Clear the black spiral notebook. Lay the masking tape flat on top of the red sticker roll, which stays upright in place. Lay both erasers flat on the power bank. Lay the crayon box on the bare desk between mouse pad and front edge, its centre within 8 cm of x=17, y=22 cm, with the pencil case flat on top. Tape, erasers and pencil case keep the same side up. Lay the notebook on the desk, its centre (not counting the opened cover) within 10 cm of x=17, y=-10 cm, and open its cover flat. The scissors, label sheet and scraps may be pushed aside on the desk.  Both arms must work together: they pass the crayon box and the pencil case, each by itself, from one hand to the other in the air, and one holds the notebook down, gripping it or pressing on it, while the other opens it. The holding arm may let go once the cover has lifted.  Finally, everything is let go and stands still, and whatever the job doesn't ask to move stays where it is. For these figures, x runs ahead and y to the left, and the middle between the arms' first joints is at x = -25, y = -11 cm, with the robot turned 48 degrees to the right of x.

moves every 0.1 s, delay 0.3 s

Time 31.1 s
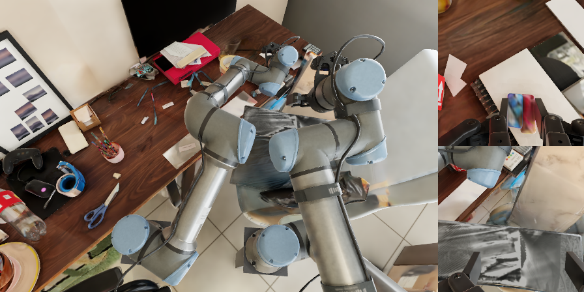C564 R569658363505588546600498493087 L559743474488585551597500523029

hold
L490484502500502501490
L465445504499506504490
L433399503497510507490
L412374495496512509490
L440416493497508506490
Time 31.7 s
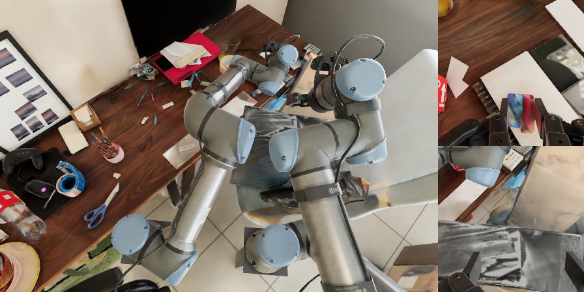C564 R569658363505588546600498493087 L557739475488585552598501521029

L448431487498507505490
L463453489498506503490
L468460491499505503490
L492491498
L500502500
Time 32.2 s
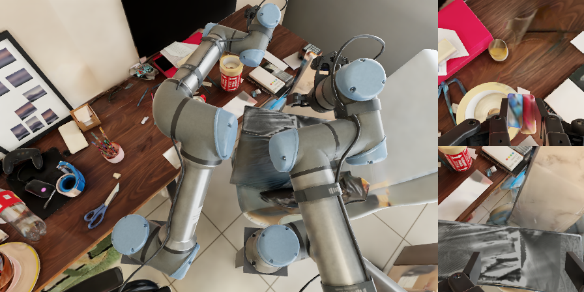C564 R569658363505588546600498493087 L529698473487586550599511507029

L500502500
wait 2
L495502501
L482503502498500500490
L462503504496501501490
L441502505495501502490
L423504503494502502490
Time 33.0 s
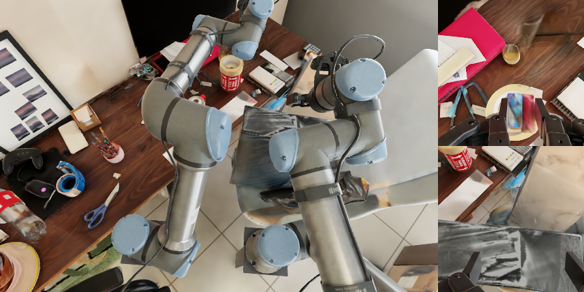C564 R569658363505588546600498493087 L523692472486586550599513504029

L407506500493503502490
L394506494491504501490
L383507487491504501490
L375508477490504500490
L372509467491505499490
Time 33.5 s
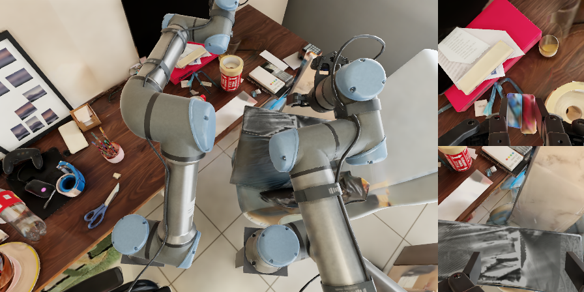C564 R569658363505588546600498493087 L496695474485589543599516501029

L372510456491505498490
L375511445492506497490
L381511436494506496490
L388512427495506495490
L399512421497505494490
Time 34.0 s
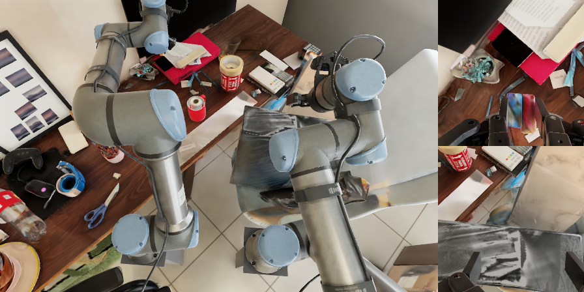C564 R569658363505588546600498493087 L434700462488595529598515490029

L410513417498505494490
L423513416500505494490
L434513416502505495490
L446512419503505495490
L457511424505504496490
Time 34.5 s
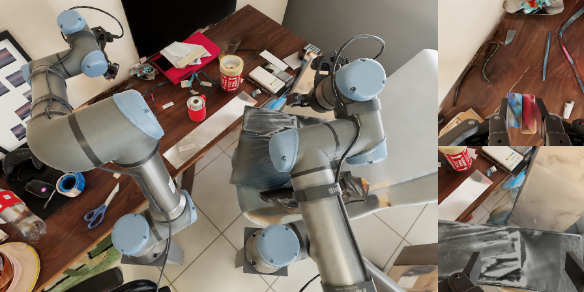C564 R569658363505588546600498493087 L385706429498597523598506480029

L466511430505503496490
L475511438506502497490
L481509446505502498490
L487508455505502499490
L490506465504502500490
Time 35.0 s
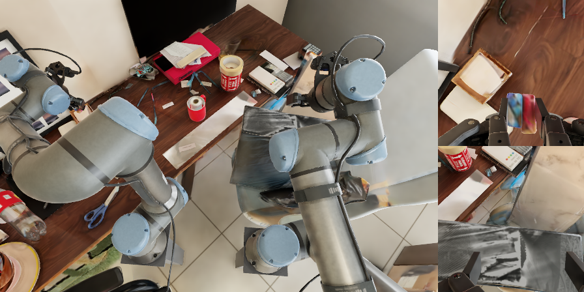C564 R569658363505588546600498493087 L362712395507596529597501474029

L494505475504501500490
L497502485
L499501493
hold
hold
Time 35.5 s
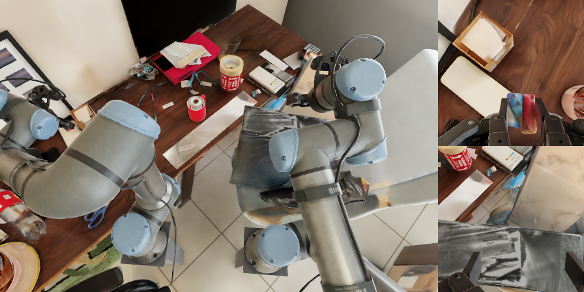C564 R569658363505588546600498493087 L356715378509593535596501472029

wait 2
L495507504501502499490
L481527514504507497490
L465552524508513495490
L456570528512517494490
L461572525513516495490
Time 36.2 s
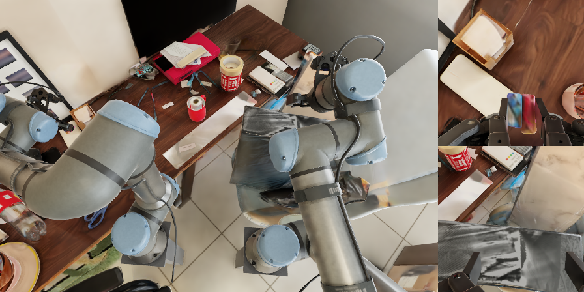C564 R569658363505588546600498493087 L355717377511593536595501470029

L473554517510511497490
L488527508504504499490
L496507502
hold
hold
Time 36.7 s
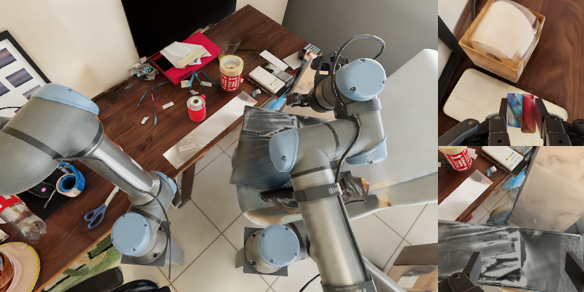C564 R569658363505588546600498493087 L341743388526585546587500451029

hold
R499500503
R496499511499498500500
R491499524499495500500
R487500538498492499500
R484503550497490499500
R482507562497487499500
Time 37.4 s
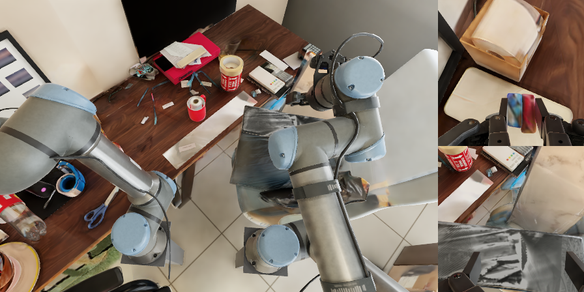C564 R568658365504589546600498494087 L340744388526585546587500451030

R481513573497485500500
R481521582497484500500
R482530589497483500500
R485541593498482501500
R488552595499482501500
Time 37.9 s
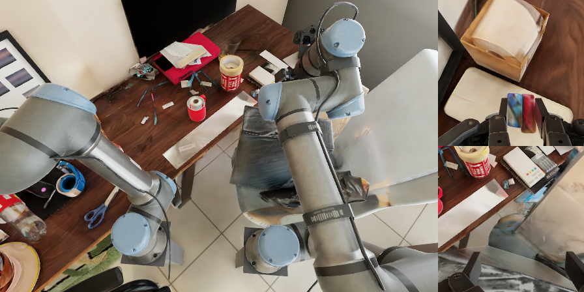C564 R561662392497591542599498513087 L340744388526585546587500451030

R492562595499482501500
R496571591500482501500
R500579585501482502500
R504585577502482502500
R506587568502483502500
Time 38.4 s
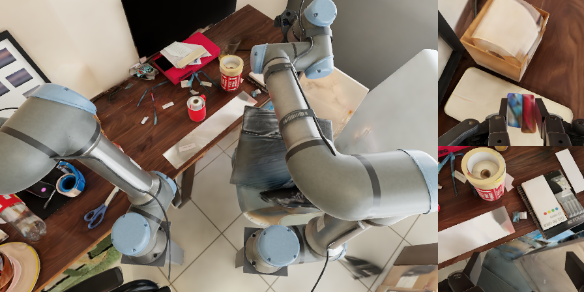C564 R556683434484592537592499540087 L340744388526585546587500451030

R508586558502485502500
R509582548502487502500
R510574537502489502500
R509562527502491502500
R507547519502493501500
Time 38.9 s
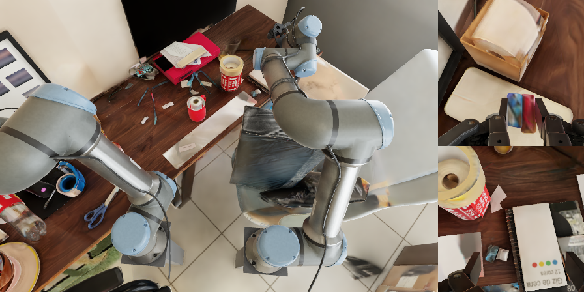C564 R559718464473590534579500561087 L340744388526585546587500451030

R504529511501496501500
R502513505
R501503501
hold
hold
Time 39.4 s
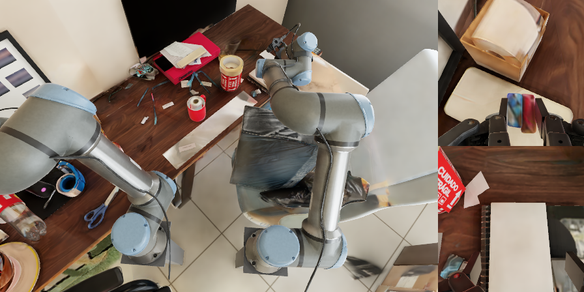C564 R563744476467589532570500572087 L340744388526585546587500451030

hold
R498505501 L499504499
R495509502 L498509499
R493512503 L498513499
R493513503 L499514499
R494513504 L499513498
R494512505 L499513498
R494512505 L500511499
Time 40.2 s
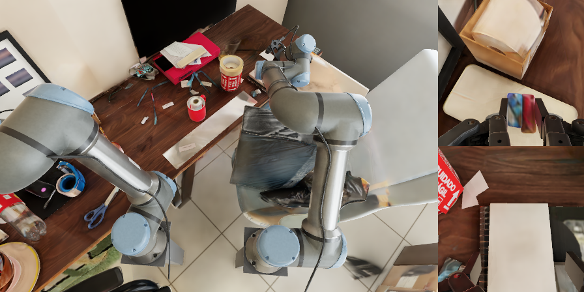C564 R562747477466588532570500572087 L339747388526585546587500451029

R495512505 L501510499
R495512505 L501509499
R495511505 L501510499
R496508503 L501507500
R498504501 L501503499
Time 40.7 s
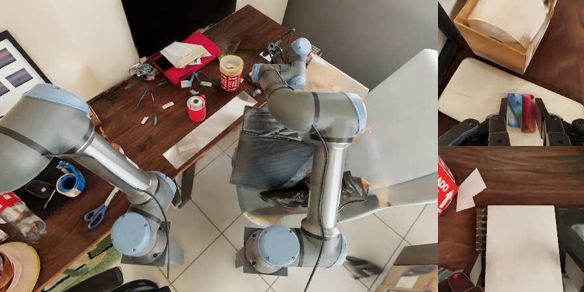C564 R560752479466588532570501572087 L339751388526585546587500451029

hold
R499500500500499500460 L501500499500500499520
R499500500500499500460 L501500500500500500520
R499500500500499500460 L500500500500500500520
R500501500500500500460 L500500500500500500515
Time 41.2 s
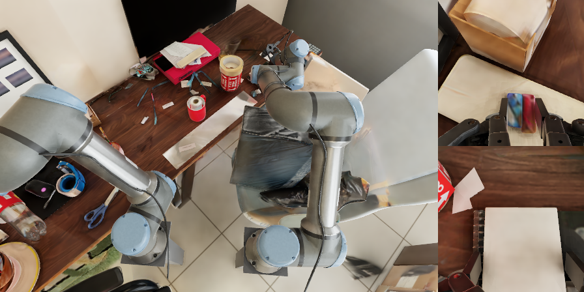C564 R559755480466588532570500572087 L339754388526585546587500451029

R500501500500500500460 L500496499
R500501500500500500460 L500492500
L499491500
R500496499 L499490501
R500492499 L499489501
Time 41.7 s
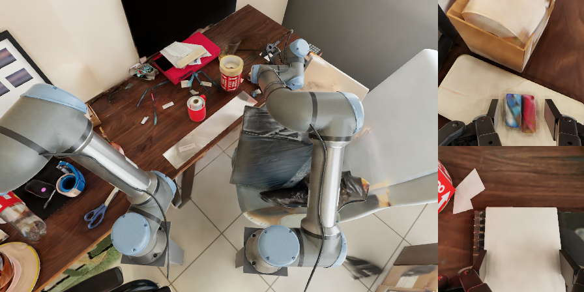C564 R558755480466588532569500572075 L339753388526585546587499451049

R500487499 L499487501501500500511
R500483501 L500487500501500500511
R500481502 L500487500500500501537
R500481502 L499487500500500501527
R500486501 L499492500500500500526
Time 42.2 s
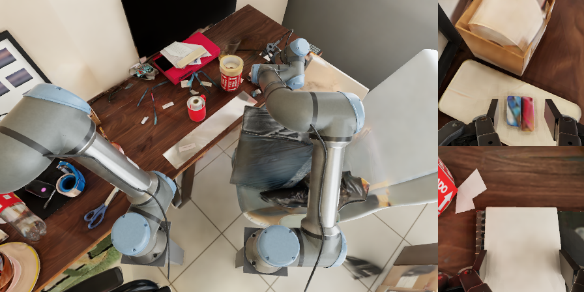C564 R558753479466589532569501572075 L339749388526585546587499451055

R500491501 L500496501500500500514
R500494501 L500498501
R500495501
R500495501
R500496501
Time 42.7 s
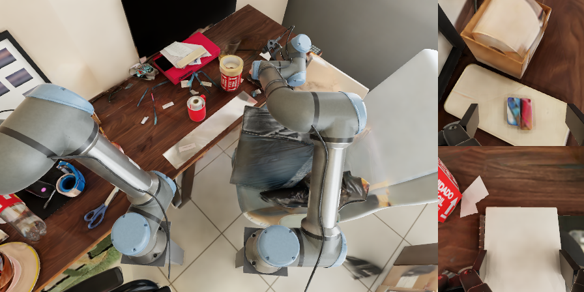C564 R558749480466589532569501572075 L339745388526585546587500451087

R500497501
hold
hold
hold
R486466510503500498490
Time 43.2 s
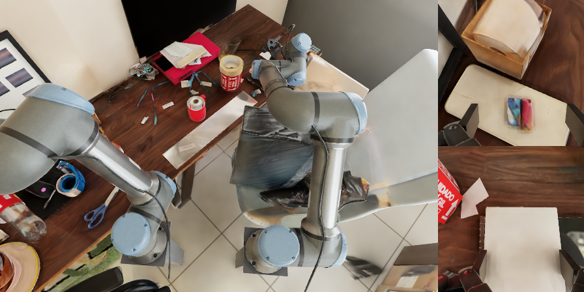C564 R558748480466588532569500572075 L339745388526585546587500451087

R461402524508500496490
R450374526511500495490
R467417514507500497490
R490476502
R500502500
R500503500
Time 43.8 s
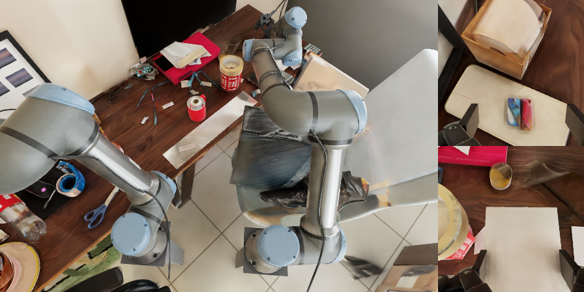C564 R547717487470587540569491572075 L339745388526585546587500451087

R500503500
R500503500
R500503500
R500502500
hold
R481498493500495500490
R431492471498482499490
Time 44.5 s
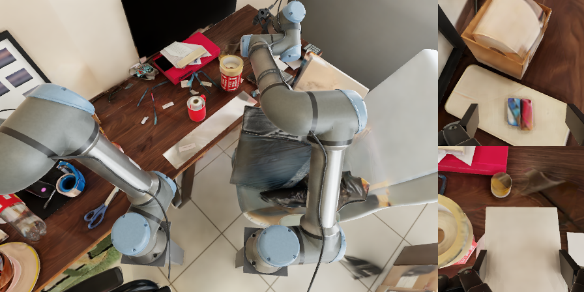C564 R545714487471586541569490572075 L339745388526585546587500451087

R368483436496465498490
R395482447497472499490
R378479421497465499490
R361476387496457499490
R376478398497461499490
